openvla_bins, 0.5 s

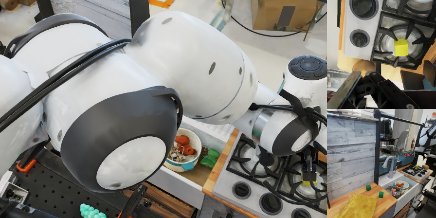R 346 132 886, 29 59 75, 22 -81 55, 66. Camera 949, 0 -55 -83

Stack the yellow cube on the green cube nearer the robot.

128 127 128 128 127 127 186
